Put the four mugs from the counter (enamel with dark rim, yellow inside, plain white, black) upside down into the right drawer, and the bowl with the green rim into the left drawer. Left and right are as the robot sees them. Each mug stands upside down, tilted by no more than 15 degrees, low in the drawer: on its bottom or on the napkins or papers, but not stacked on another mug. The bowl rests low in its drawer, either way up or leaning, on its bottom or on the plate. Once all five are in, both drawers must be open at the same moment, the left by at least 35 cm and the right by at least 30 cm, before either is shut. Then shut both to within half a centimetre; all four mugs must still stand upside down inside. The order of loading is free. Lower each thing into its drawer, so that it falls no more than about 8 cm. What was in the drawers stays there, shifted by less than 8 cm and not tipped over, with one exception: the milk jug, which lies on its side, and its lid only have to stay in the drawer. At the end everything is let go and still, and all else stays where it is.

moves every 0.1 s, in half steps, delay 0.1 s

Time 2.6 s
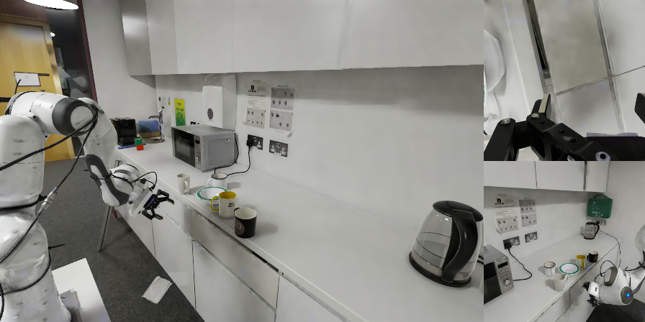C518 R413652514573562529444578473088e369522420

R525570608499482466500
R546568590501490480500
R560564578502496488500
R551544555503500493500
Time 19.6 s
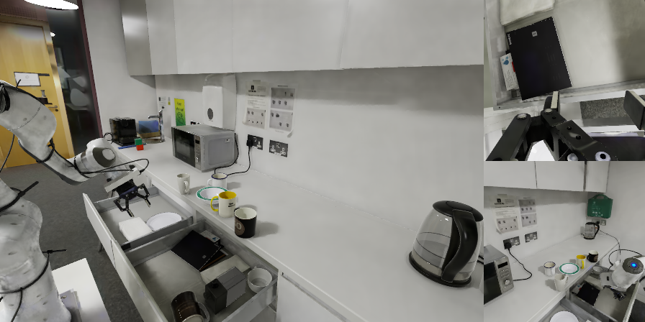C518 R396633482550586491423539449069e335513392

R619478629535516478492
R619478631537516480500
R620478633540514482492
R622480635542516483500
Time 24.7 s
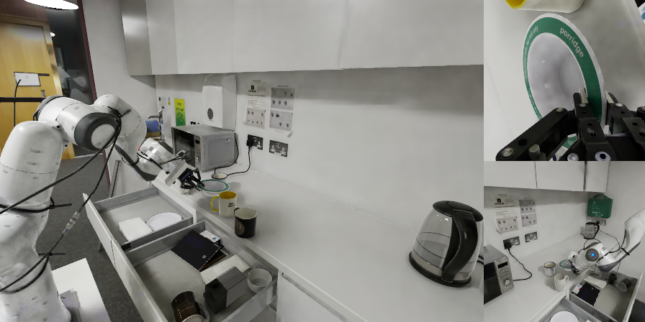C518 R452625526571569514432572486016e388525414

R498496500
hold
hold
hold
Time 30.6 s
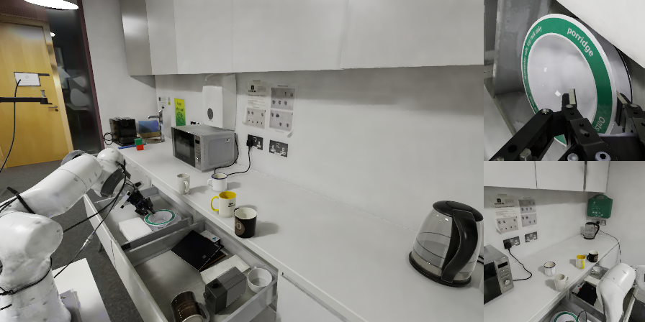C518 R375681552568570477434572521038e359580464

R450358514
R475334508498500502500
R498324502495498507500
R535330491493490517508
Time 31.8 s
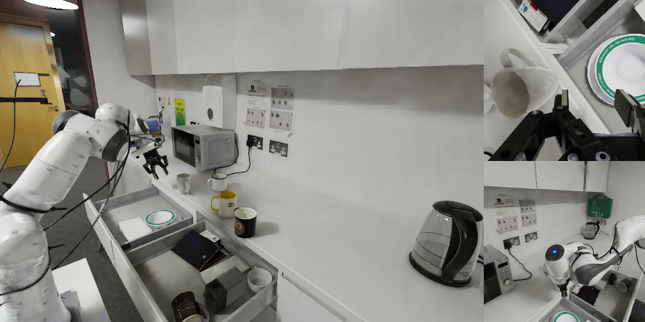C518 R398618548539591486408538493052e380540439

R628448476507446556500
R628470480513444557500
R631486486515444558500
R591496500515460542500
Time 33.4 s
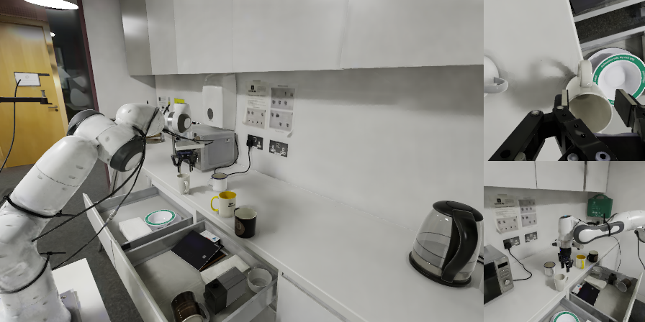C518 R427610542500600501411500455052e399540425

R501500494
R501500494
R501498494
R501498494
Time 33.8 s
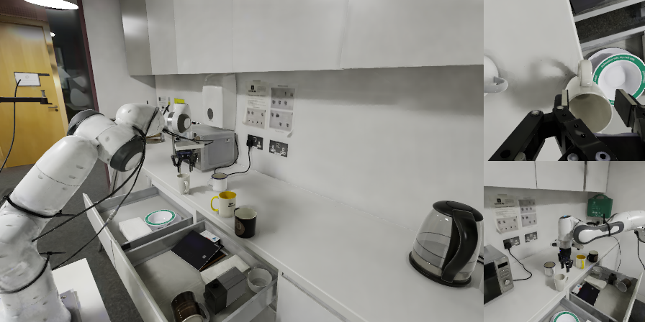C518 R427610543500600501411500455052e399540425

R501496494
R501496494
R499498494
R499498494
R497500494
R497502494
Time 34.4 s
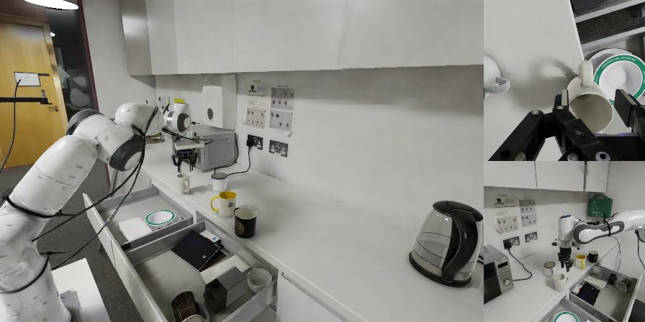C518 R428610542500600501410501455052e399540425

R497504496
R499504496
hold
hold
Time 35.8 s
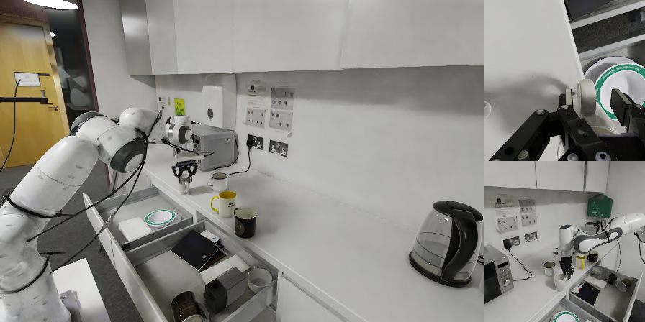C518 R427625540499600498410498457044e401541425

R499512522506502497492
R501510522
R501510520504502497492
R501510520
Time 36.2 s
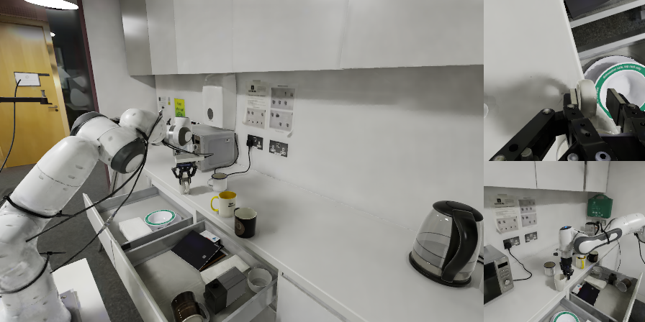C518 R427626540499600498410499457035e401542425

R501510518504502497466
R502508516504500499470
R502504510502500500473
R503500506500500500482
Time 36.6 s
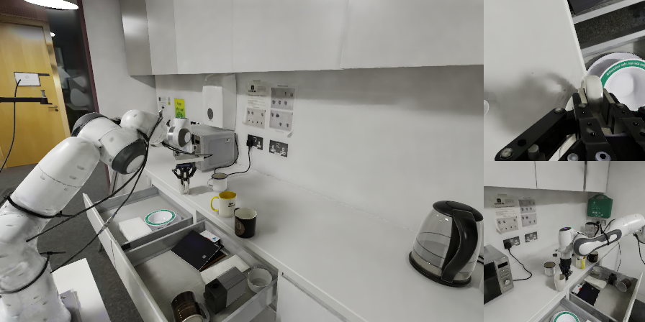C518 R427627542500600500409500458018e401542426

R501500504500500500483
R501500504500500502483
hold
hold
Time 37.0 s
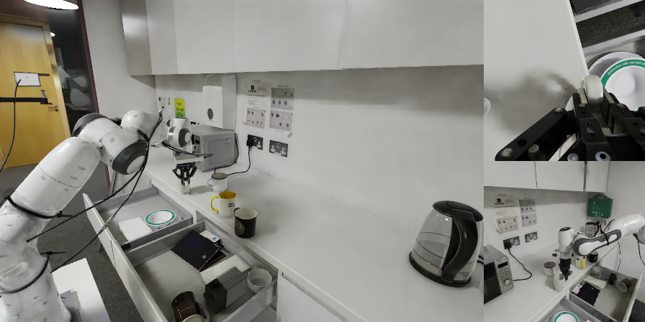C518 R427627543501600500409501458018e401543426

hold
hold
R499464496
R499428496
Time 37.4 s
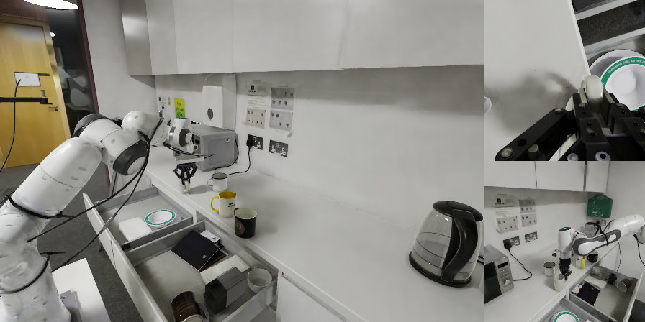C518 R427627543500600501409500458018e402543426

R499430496
R497440496
R495460493
R495474491
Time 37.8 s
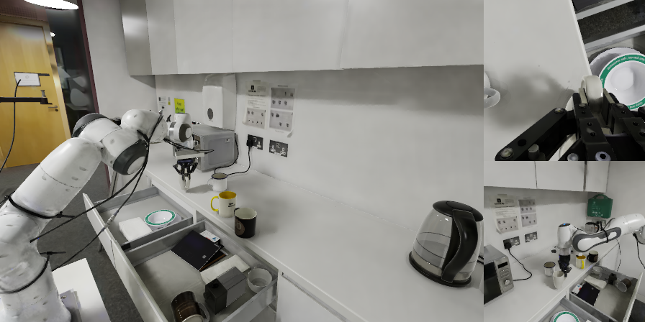C518 R428621544500600501409500459018e401543426

R494478489
R494476489
R495478491
R497480492
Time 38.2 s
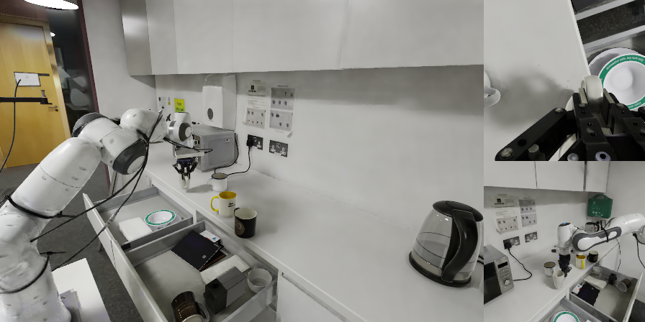C518 R427620543500600500409500458018e401543426

R499488494
R501498496
R504504497
R502508498
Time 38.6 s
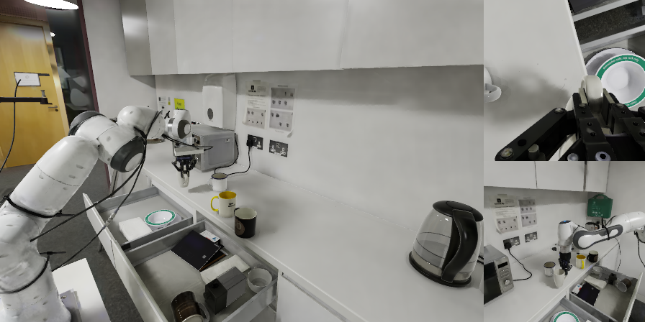C518 R427617543500600500410500457018e400541426

R500508500
R498504500
R496504503
R498502502
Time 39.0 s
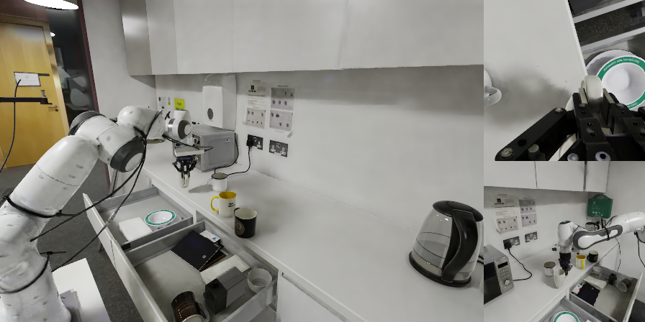C518 R427618542500600499410500457018e399541426

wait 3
R506486501491490479490
R513468504478478459490
R521456505464468439490
R524446510459464429490
R526452512455464428490
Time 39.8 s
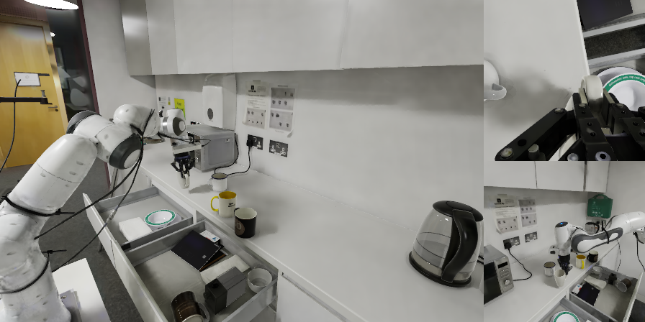C518 R428616542517598490416509447018e394541431

R534462511451466431490
R540474510447468433490
R542486512444470436490
R541502516440474438490
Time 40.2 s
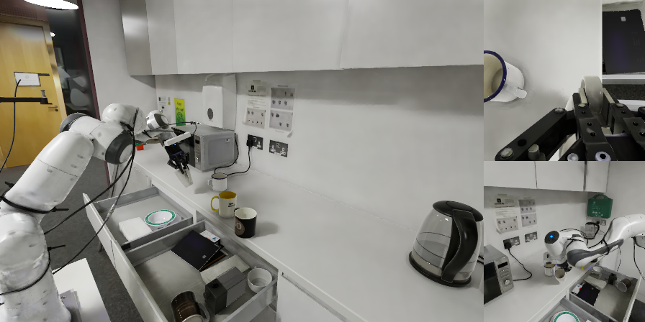C518 R430610542553581474433521429018e383544441

R537512519438476439490
R533524519436480441490
R529530520436484441490
R525530518443488448490
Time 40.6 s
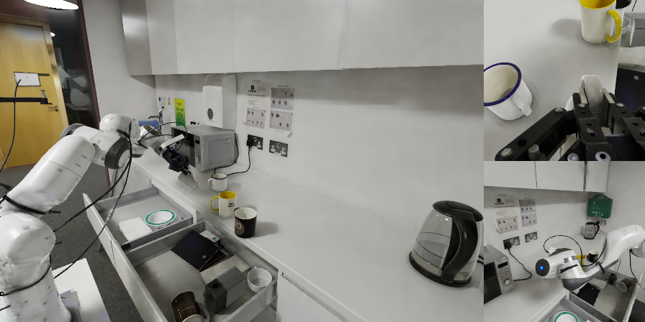C518 R434612543577552462450513415018e374554452

R521530519450492453490
R517526516462496465490
R512524512474500474490
R510526511485502482490
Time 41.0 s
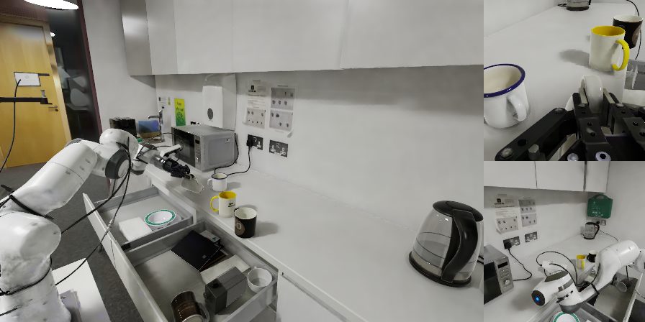C518 R436617544587525458456501410018e368566459

R505526507492502487490
R503530508497502490490
R503532506497502490490
R501524506497500490490
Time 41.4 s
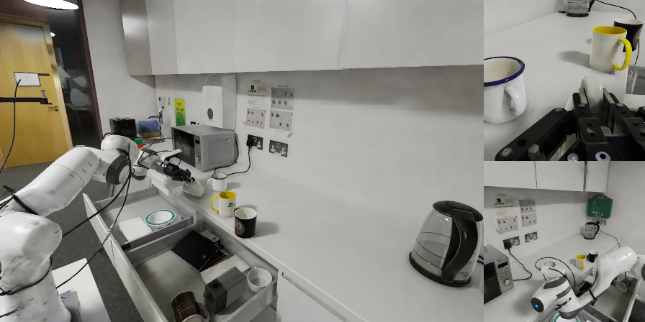C518 R437622545588522457456499410018e367572461

R501514506498500490490
R499508506499500492516
R499508504499500492516
R499508504499500492516
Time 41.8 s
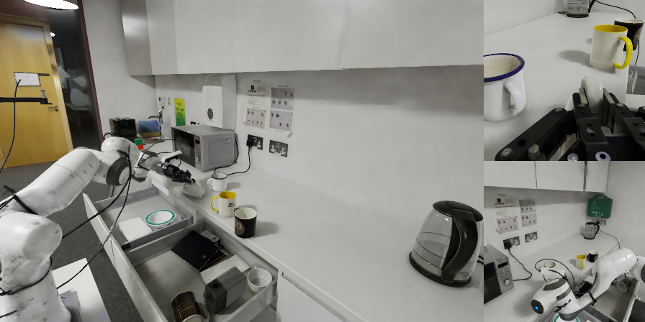C518 R437623545588520457456499410021e367574462

R499508504499500492509
R498508502505500505500
R500504500511502519500
R500498500517502532500
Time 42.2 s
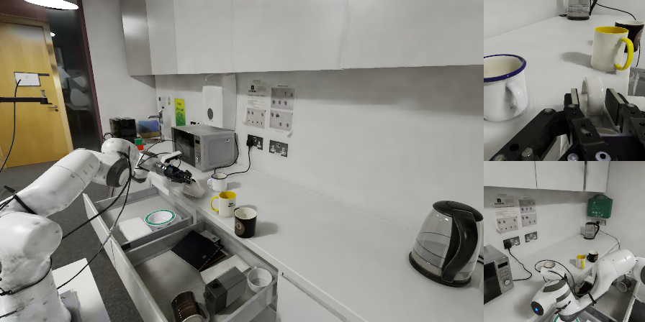C518 R437623545588519457456499410034e367575462

R504494497523502543500
R504494497526500553500
R503494495529498558500
R499496494529496560500
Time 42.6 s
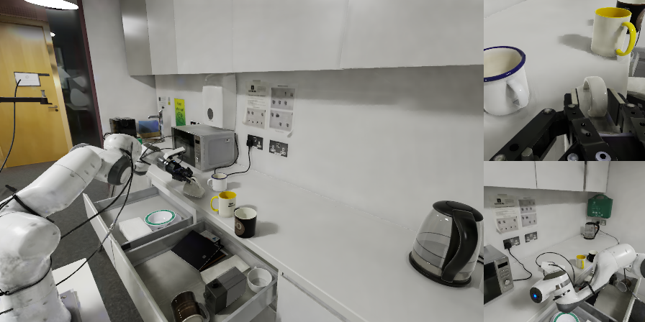C518 R438623546582538458454501411034e371570460

R495498491529496560500
R490500489529494560500
R486502488529494560500
R484502488529494558500
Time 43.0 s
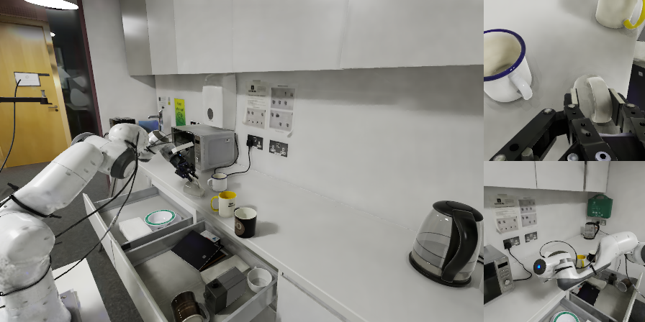C518 R440623547567565465454501411034e379560453

R482502487529496558500
R480502487529496558500
R478502489529496558500
R478500489529496558500
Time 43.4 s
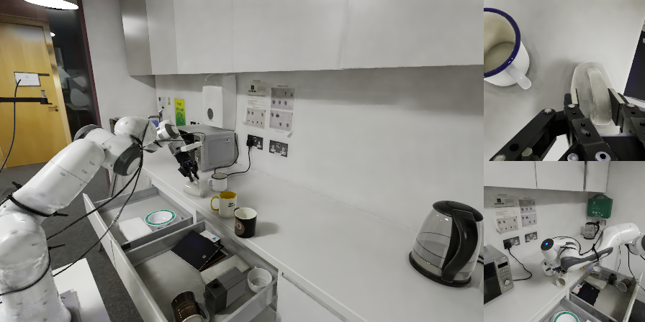C518 R440623546545586476454500411034e388553445

R478498491531496558500
R477496493531496556500
R477496493531496556500
R475494494531498556500
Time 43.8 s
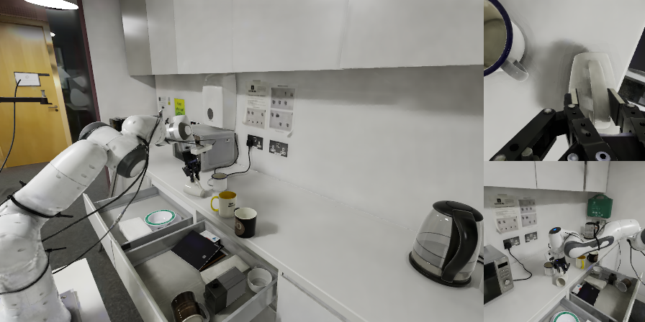C518 R440624546519598489454499411034e397551438

R473494496531498558500
R474494502533498558500
R475494506533498558500
R475494508535498559500
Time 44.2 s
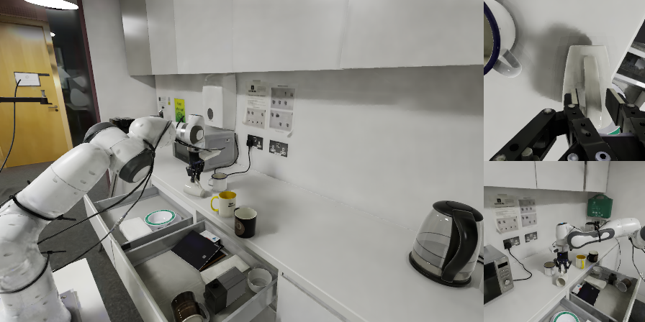C518 R440624544492600502455498411034e405551430

R475490510535500559500
R477488512535500559500
R480484513535500559500
R480480517535502559500
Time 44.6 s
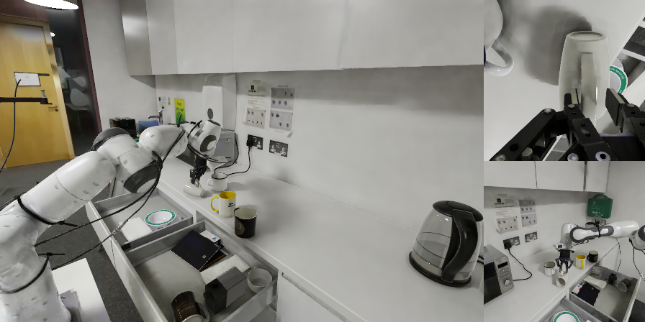C518 R439624544465593515456498410034e413556424

R482476517535502559500
R484476517533502556500
R484474513531500554500
R485472510528500550500
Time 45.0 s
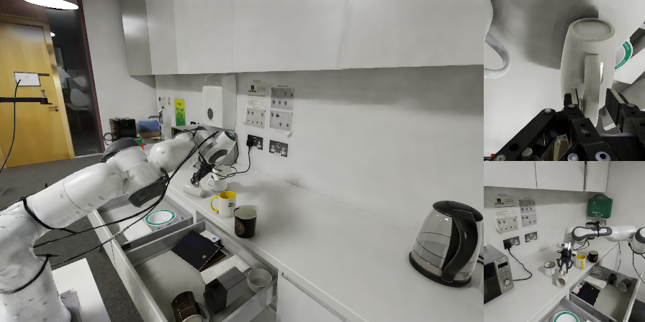C518 R438625544443578528455499411034e419565421

R485472510527500546500
R487472508524500541500
R489474508522498537500
R489478506519498530500
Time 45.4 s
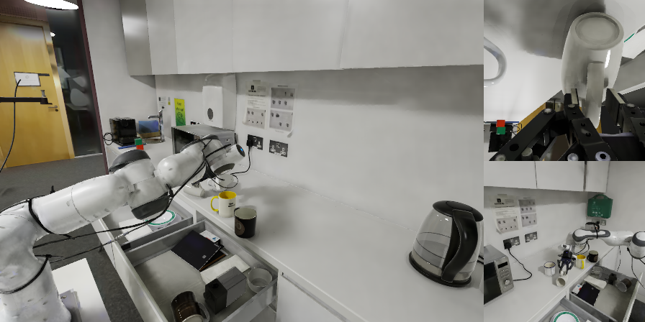C518 R438626545429562535455498411034e423573420

R491482505516500524500
R489488508513500516500
R491494505510500511500
R490494503507498505500
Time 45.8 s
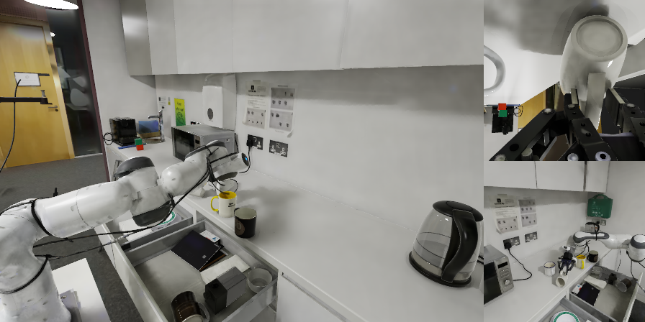C518 R437627545424553538455499411034e424578420

R490494502505498503500
R492496501505498503494
R492496501505498503494
R490496502505498503493
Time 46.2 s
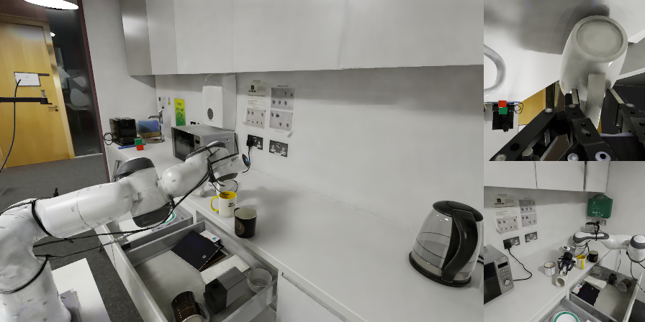C518 R438626546423551538455499411031e424579420

R490498502
R490498502502498502472
R490498502502498502474
R492500499502500500476
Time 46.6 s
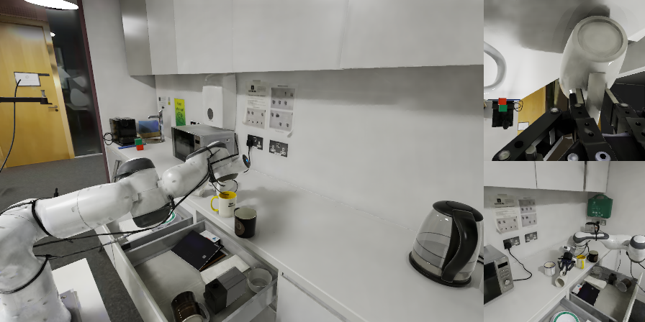C518 R437626546423550539455500411020e424579420

R494502499500500500484
R494502499500500500484
R496502499500500500484
R496502499
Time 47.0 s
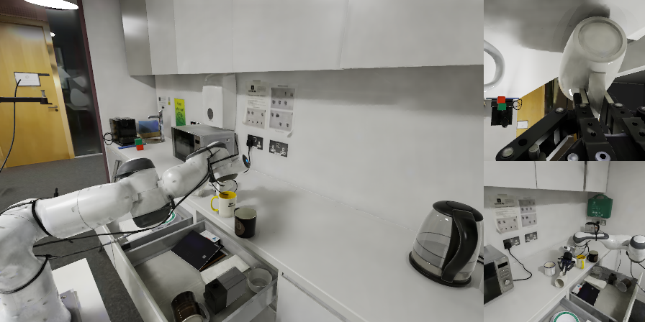C518 R437626546422549539455500410016e424579420

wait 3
R500472498
R502440498
R502440498
R504442497
R502446498
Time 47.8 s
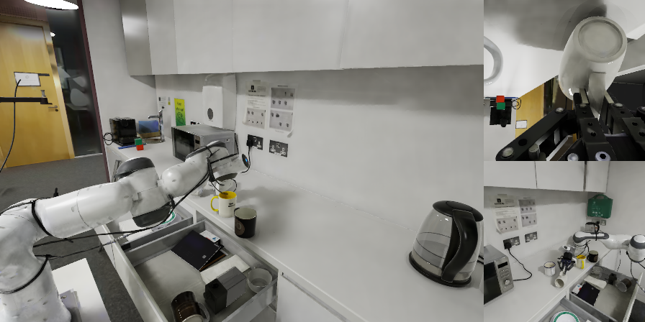C518 R436625546422550539456501410016e424579420

R502452498
R500456498
R501458496
R501460496
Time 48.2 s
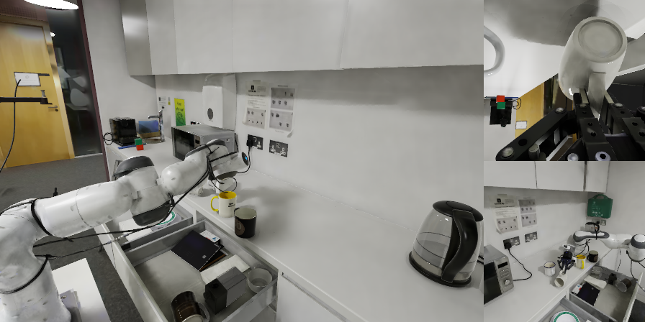C518 R436623546423550539456501410016e424578420

R501470494
R499484494
R499496496
R498504500
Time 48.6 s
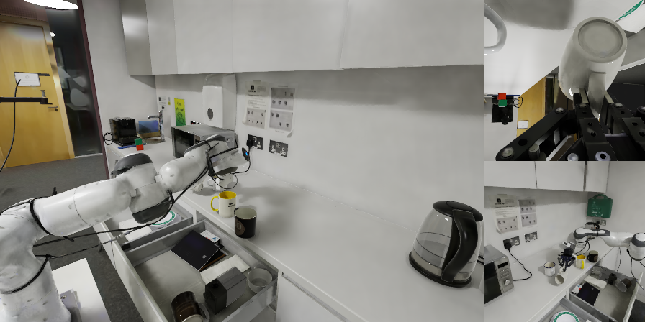C518 R437618546423550539455500411016e424575419

R498506500
R498506502
R500504502
R503504504
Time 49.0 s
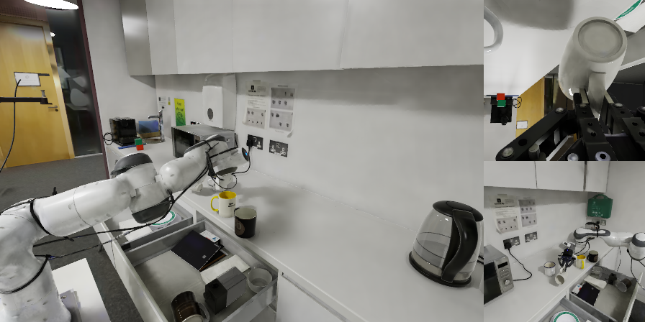C518 R436618545422550538456500410016e424575419

R503504504
R503504504
R503502504
R503502504
R503500504
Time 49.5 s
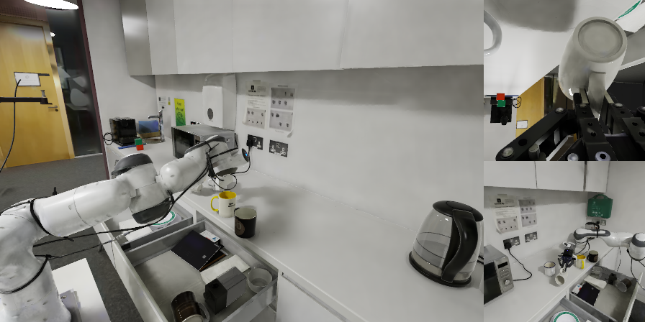C518 R436619545422550538456499410016e424575419

R503498504
R503498504
R503498504
R500494449476504491490
R496490395451508483490
R492488343429512472490
R490492305413514463490
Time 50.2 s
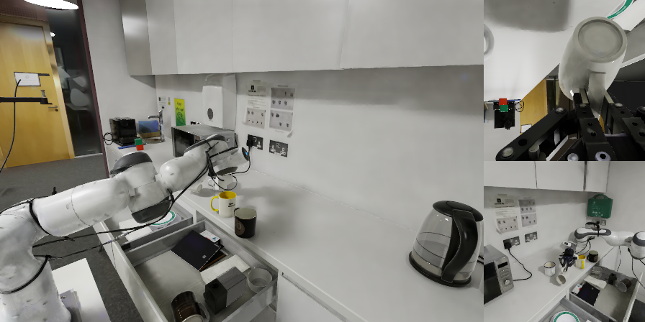C518 R436617541423553536453492412016e424571415

R487510285406516454490
R486528280403520448490
R487552283402522444490
R489566285402526442490
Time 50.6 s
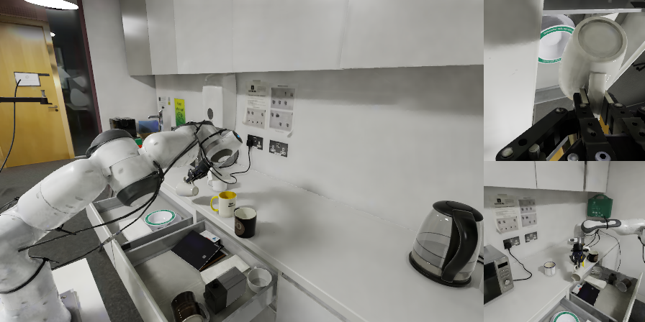C518 R435615517434573517443467425016e419551403

R492574287405528438490
R494574290407530435490
R498570292412530430490
R503566295416530428490
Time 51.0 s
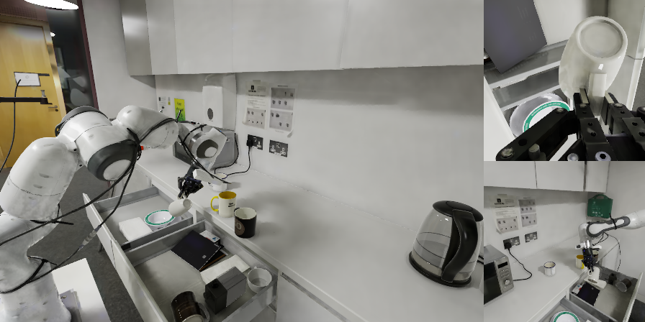C518 R432624491453587488426454452016e407534399

R506566305426528426490
R510566312432526425490
R510570328441522430490
R510572343448518435490
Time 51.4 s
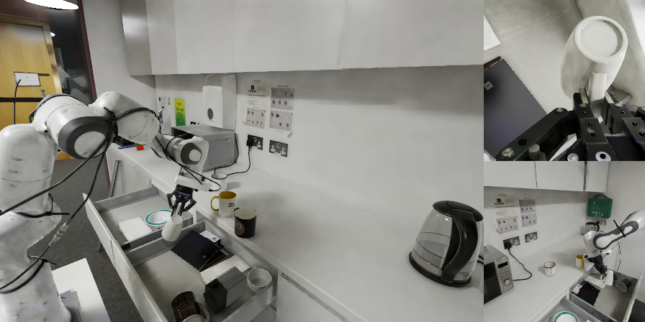C518 R431636466474588461409464480016e394524399

R509578361459512444490
R511582377466508449490
R512588391473504458490
R513592401478502463490
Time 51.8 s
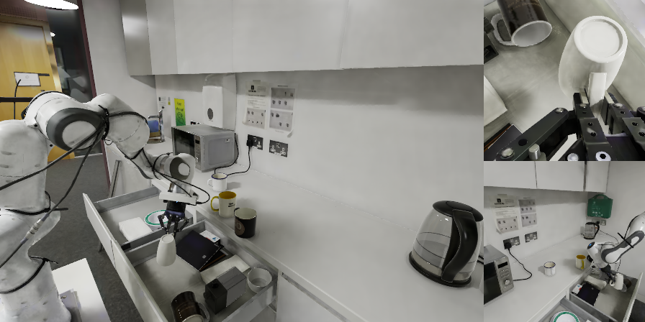C518 R430649446489582444402483495016e390522400

R511596413483500468490
R511602424486500474490
R510600444491498481490
R510596462494496487490
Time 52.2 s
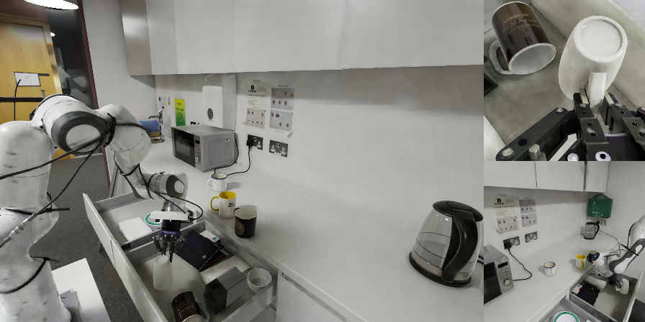C518 R430663433497578437400495499016e393524401

R511582478496494488490
R512570488498494490490
R513558492499492492490
R516550496499492492490
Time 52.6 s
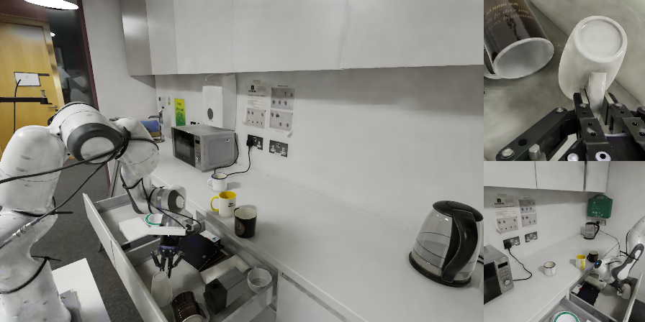C518 R429675428497577436400496500016e401529402

R516542498499492492490
R518536499499494492490
R519524503499494492490
R519516505499492492490
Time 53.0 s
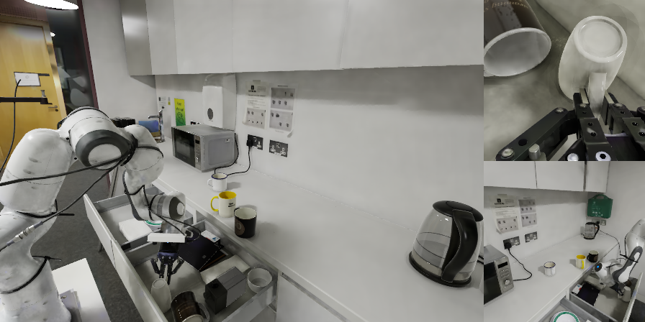C518 R429681427497577436400496500016e404533403

R519508505498492490490
R519506505498492490490
R519506505499492492490
R519506505499492492490
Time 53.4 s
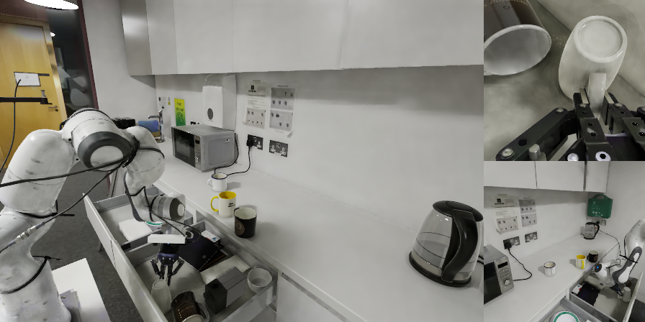C518 R429681427498577436400497500016e405533403

R515506504499494494490
R509506503
R504506501
R504504499
